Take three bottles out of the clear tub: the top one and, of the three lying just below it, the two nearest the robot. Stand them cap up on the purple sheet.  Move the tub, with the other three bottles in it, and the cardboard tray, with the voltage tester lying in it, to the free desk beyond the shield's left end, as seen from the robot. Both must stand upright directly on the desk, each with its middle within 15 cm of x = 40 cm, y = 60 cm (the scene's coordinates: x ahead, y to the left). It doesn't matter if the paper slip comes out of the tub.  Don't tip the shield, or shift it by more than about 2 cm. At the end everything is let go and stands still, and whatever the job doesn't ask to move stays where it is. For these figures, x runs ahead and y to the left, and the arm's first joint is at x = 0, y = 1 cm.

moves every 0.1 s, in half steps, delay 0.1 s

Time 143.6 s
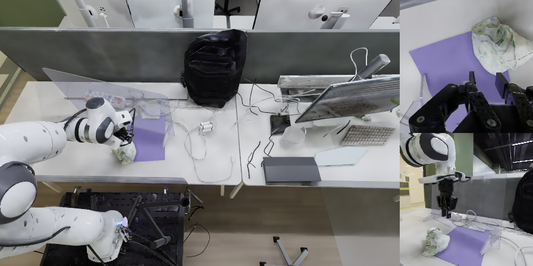C563 R397734355500600497404501528037e384594266

R587490524506508501500
R590492526506508501500
R595494526504508500500
R604494526504508500500
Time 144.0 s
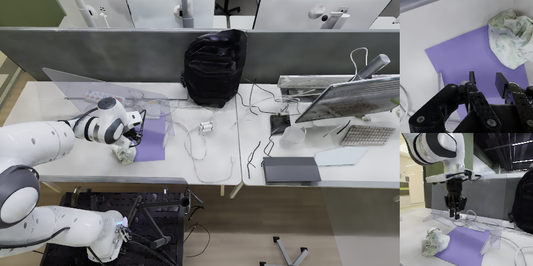C563 R409733355500600498406501533037e386594267

R590496526504506500500
R593496525504508500500
R596496524504508500500
R604496524504510502500
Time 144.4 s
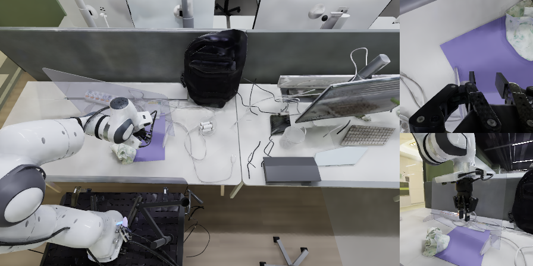C563 R421733356500600499407501538037e388595269

R591496524504508502500
R595496521502508501500
R596496522502508501500
R604494521502510501500
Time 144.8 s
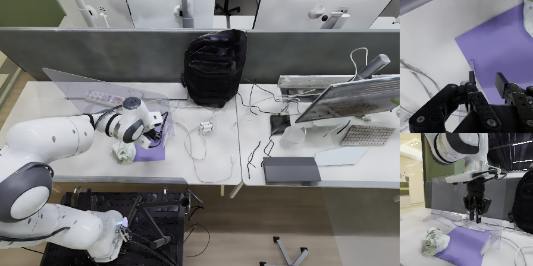C563 R433733357501600500410501543037e391596273

R589494518501508503500
R595494517501508503500
R596494518501508503500
R607494519501508503500
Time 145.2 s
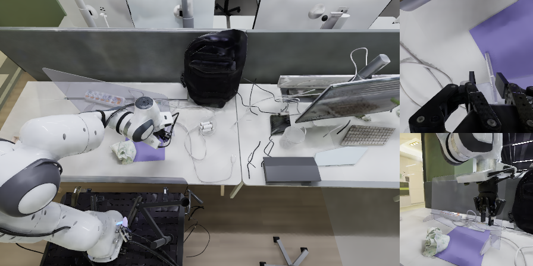C563 R445733358501600500412501548037e394598277

R593496516501506503500
R596496518501508503500
R598496519501510503500
R607496519502510501500
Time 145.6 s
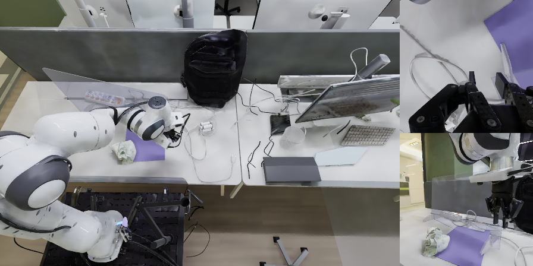C563 R458733358500600500415500552037e398600281

R594496518500508500500
R596498522501510503500
R598500527503512504500
R610500531503514504500
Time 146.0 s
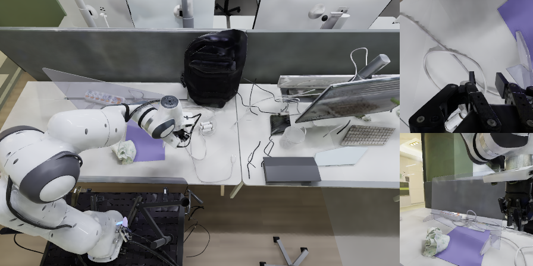C563 R469733359500600500418500557037e402603285

R596500527503512504500
R598502532503514504500
R598504541504516505500
R606506547504520505500
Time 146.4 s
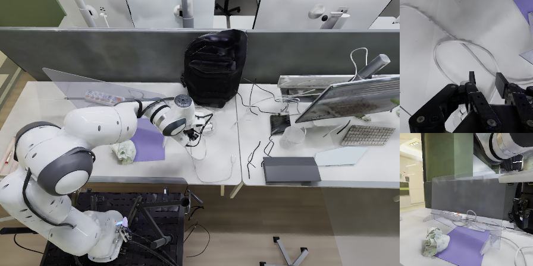C563 R481734362499600501423499564037e407607291

R593504543505516503500
R595508548505520503500
R594510554506526505500
R599510561508530506500
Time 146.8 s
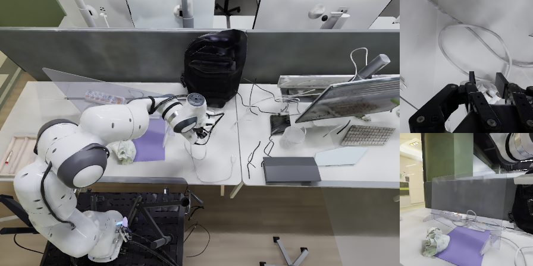C563 R493735366498600503429496570037e413613296

R586510555506526505500
R585512559506526505500
R577512561508528506500
R573510564508528506500
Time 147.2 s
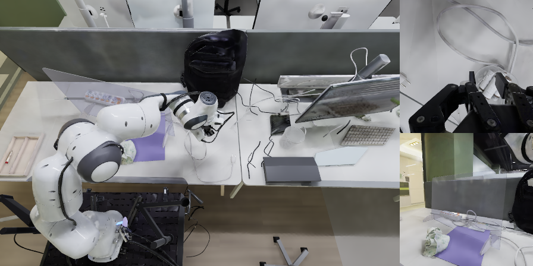C563 R503736372496600506439492579037e419621301

R567510559508524506500
R557508551507520504500
R549506545507518504491
R541504539507516504491
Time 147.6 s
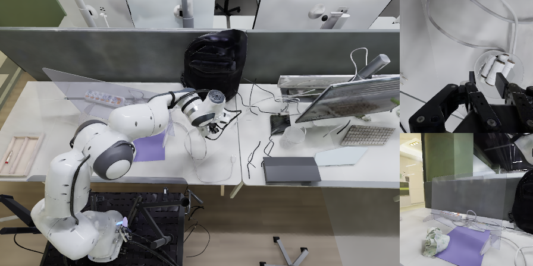C563 R510738378494599510448489585035e424629304

R536500536507514504494
R534498531505512503500
R530498529505510503500
R528498528505510503500
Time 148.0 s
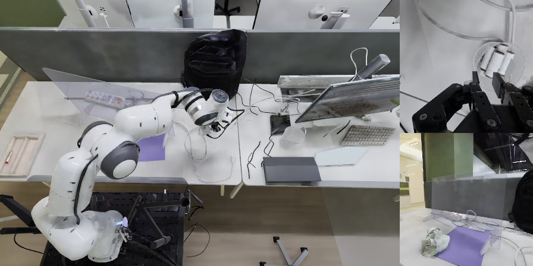C563 R513739382494599511453487587027e427633306

R528500528504510505500
R525498522504508505500
R522498518505506503500
R520496514504504502500
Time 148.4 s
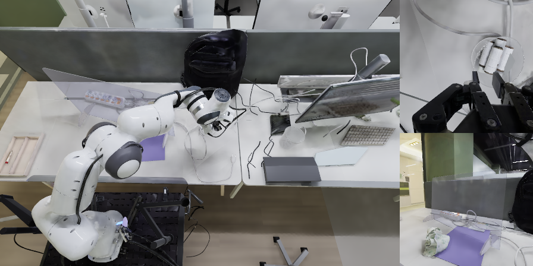C563 R515740384494599512456486589027e428636306

R516494513
R513494514
R514494512
R512496508
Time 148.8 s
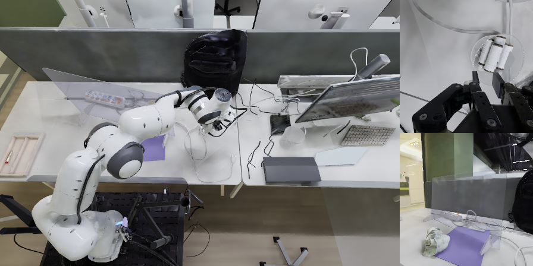C563 R515740385493599513456486589027e429637306

R509498505
R505500503
hold
hold
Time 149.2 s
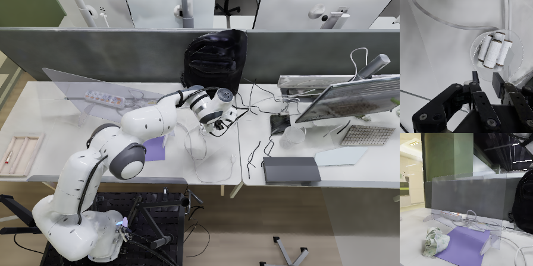C563 R517739385493599514457485589027e430638306

hold
hold
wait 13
R489518495500506500500
R479536492500510500500
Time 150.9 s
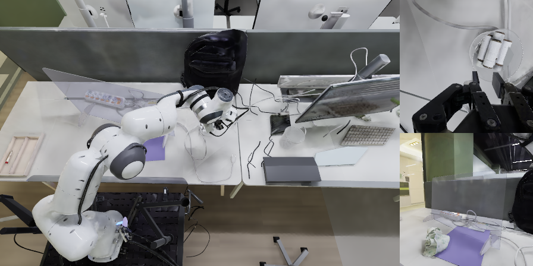C563 R517740386493599514457484589027e430639307

R478554491501512498500
R483562494502510496500
R490562497502506496500
R497558501502504496500
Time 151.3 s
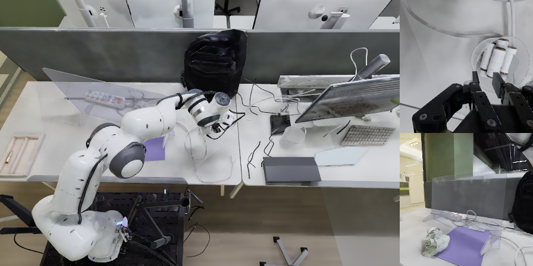C563 R514747384492599513461485591027e430639307

R504556505505504496500
R509556509505502496500
R509554509505502496500
R511550510505500496500
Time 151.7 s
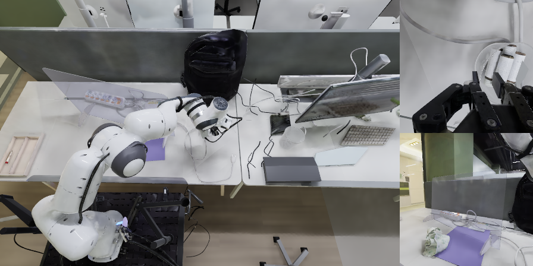C563 R512754383492599513463485592027e430641308

R512546511505500496500
R514544512505500496500
R514532512505500496500
R516522513505500494500
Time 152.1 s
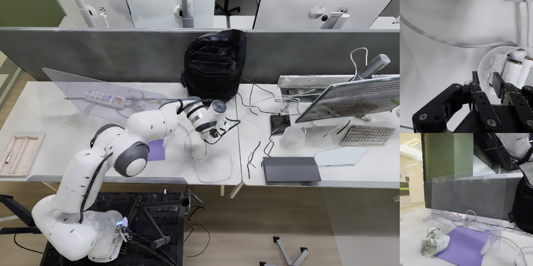C563 R512760383492599512463486592027e430643309

R518512514507500495500
R517508515506500496500
R516508513506498496500
R516508513505498496500
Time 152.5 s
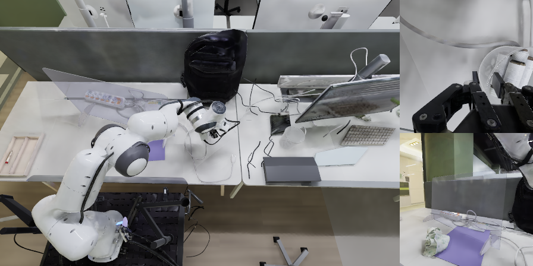C563 R512761383492599512463486592027e431644310

R514508512505498496500
R510506507
R506504505503498499473
R504502502500498500473
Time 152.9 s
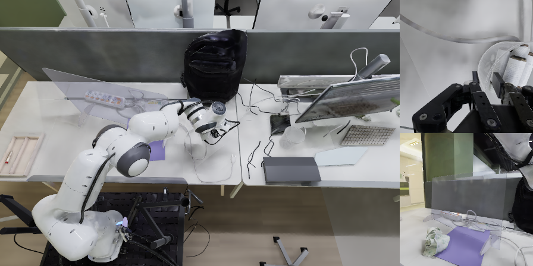C563 R513762384494599514463485592026e431645309

R502500501500498500476
R500498500500498500487
R498498499500500500495
R496498498
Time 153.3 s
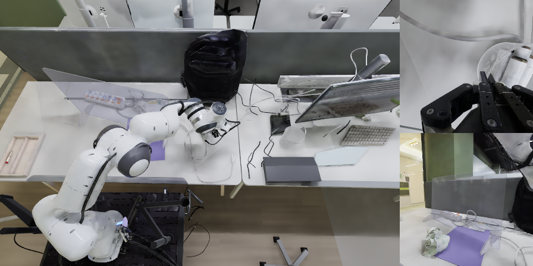C563 R514762385494599515462484591005e432646309

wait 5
R496480498
R496460498
R497428492
R497396485
R496388478
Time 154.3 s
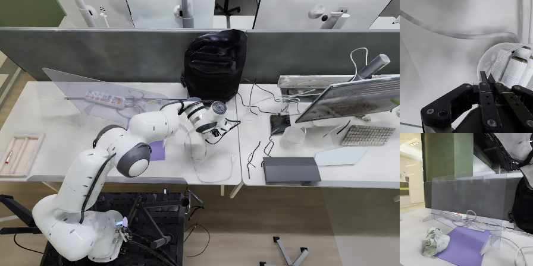C563 R515759385495599516462484591005e431644309

R489392468
R485422468494500504496
R484452469494500504496
R484474474492498503496
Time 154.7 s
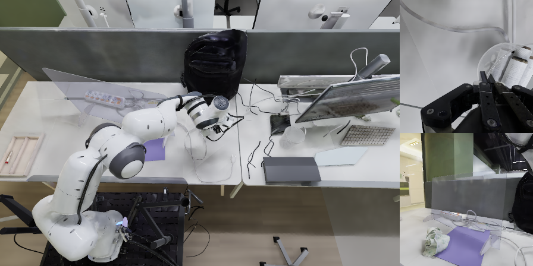C563 R515747385495598518463482591005e430638307

R488486476492498503496
R489486478492498503496
R491484482493498501496
R494482486
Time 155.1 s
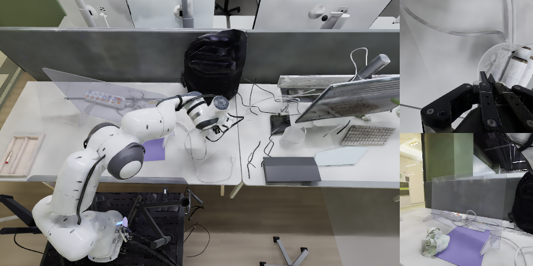C563 R514747383494598517462482591005e429636306

R495484488
R495488493
R496496498
hold
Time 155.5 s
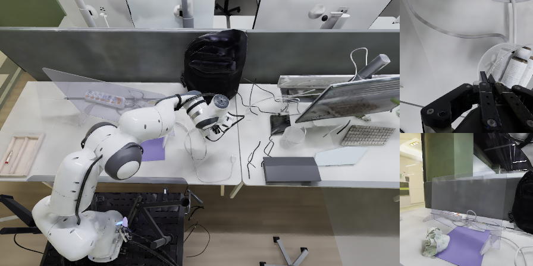C563 R514744382494599515462484591005e428634305

R499504502
R502504501
R504504502
R505502503
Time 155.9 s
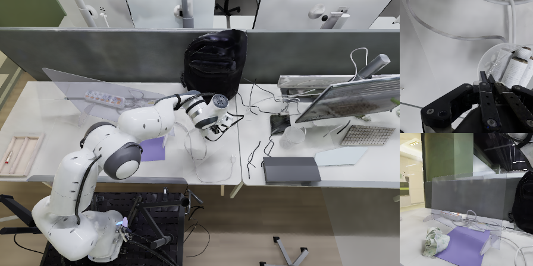C563 R513744381494599514462484591005e428634305

R505502503
R505502503
R504502505
R504502505
R504502505
R504502505
R504502505
R504502505
R504502505
R504502505
R505502503
R504502502
R504502502
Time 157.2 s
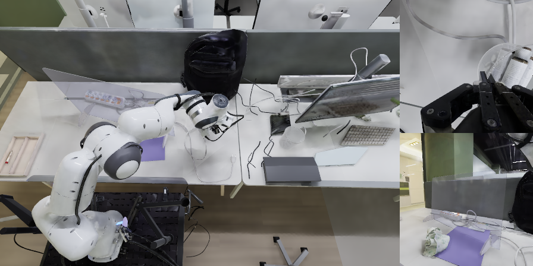C563 R513744382494599514462484591005e428634306

hold
hold
hold
hold
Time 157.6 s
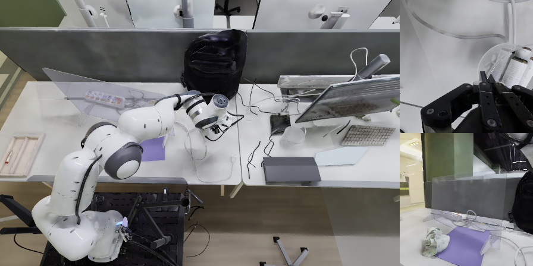C563 R514744382494599514462484591005e428634306

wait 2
R483496480500494500496
R464492460500490500496
R443486440499484502496
R424478423501478503496
R408468415501474503496
R416468431504478502496
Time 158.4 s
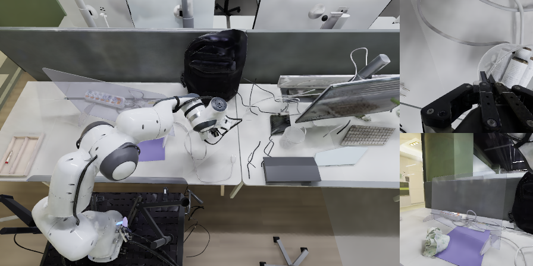C563 R511745376494599513458486590005e426630304

R410468430504478502496
R407468428504478502496
R399470420501474503496
R414474431501478503496
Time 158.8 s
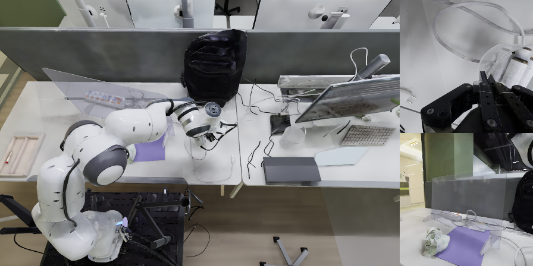C563 R503742367493599513451485586005e422621298

R408472433504478502496
R404470433504476502496
R395470429504474502496
R407472439502478501496
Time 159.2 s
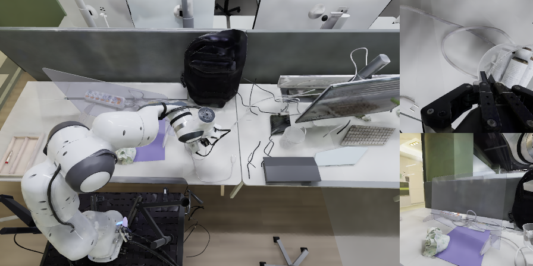C563 R495740359491599512444485582005e417613293

R402472446504478500496
R396472449504476500496
R385472448504474500496
R399474456503478499496
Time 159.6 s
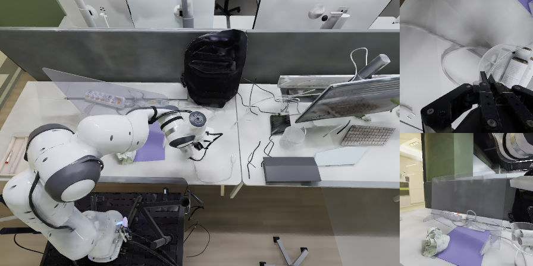C563 R485738352490599511438485577005e412607287

R394472462504480500496
R391472467504478500496
R381474469504478500496
R399476473504480500496
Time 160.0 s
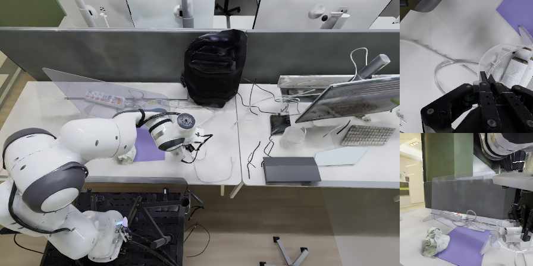C563 R473736349489599510432485572005e406602281

R395476481504482500496
R393476486503482499496
R385478489503480499496
R402480490503484499496
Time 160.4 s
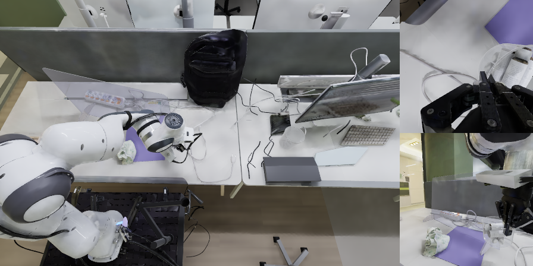C563 R461734348488599509427485566005e400598276

R399480491503488499496
R398480493503488499496
R388480495503488499496
R405482492503490499496
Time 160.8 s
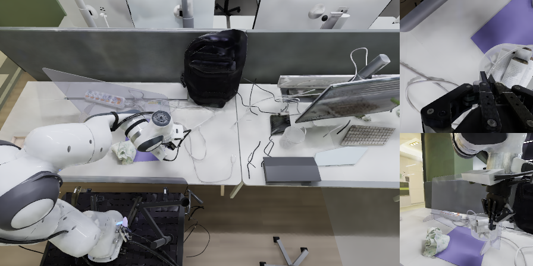C563 R449733349488599509423485561005e396596272

R403480493503490499496
R401480492503488499496
R394480493503488499496
R408482491503490499496
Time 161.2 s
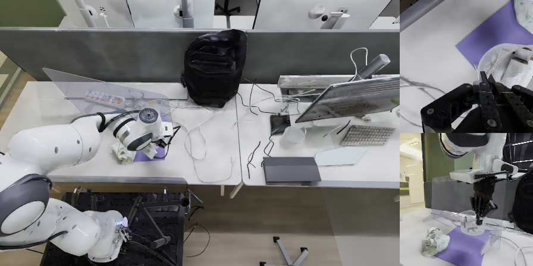C563 R436732351487599508419485557005e392595268

R405482492503490499496
R403482491503488499496
R396482492503486499496
R412484491503490499496
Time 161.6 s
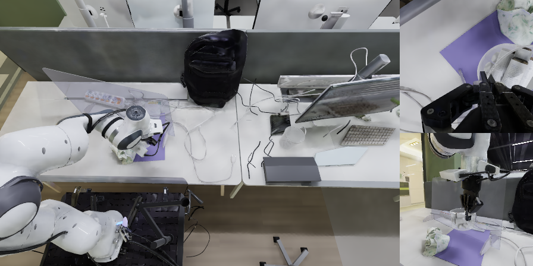C563 R424730352486599508416484553005e388594265

R409484490503490499496
R406484490503490499496
R397484490503488499496
R413486490503490499496
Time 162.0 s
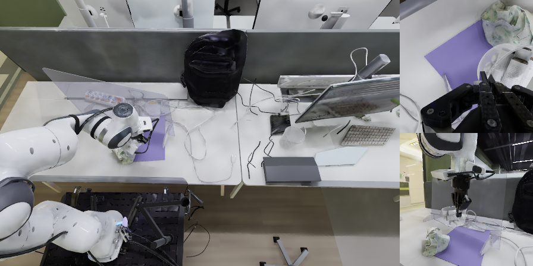C563 R412729354486599507414485548005e385593262

R412488489502490501496
R408488487502490501496
R398488489502490501496
R412490487502492501496
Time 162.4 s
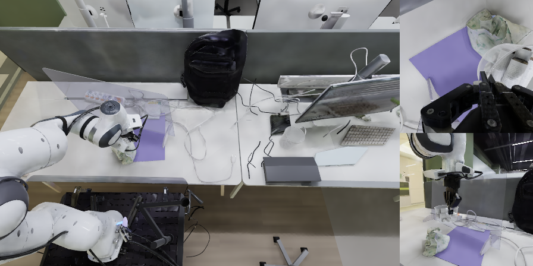C563 R400728355486599506411485543005e383593260

R409490485504492502496
R407492484504492502496
R398492484504490502496
R416492484504492502496
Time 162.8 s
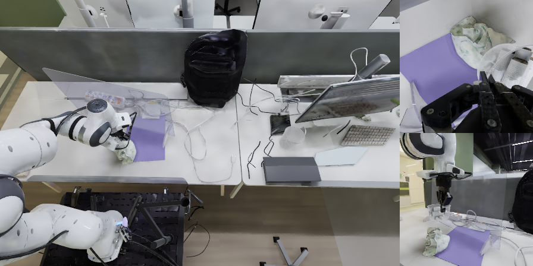C563 R388728356486599505409486538005e381593259

R413494485504492502496
R412496484504492502496
R401498483503490504496
R417498482501492503496
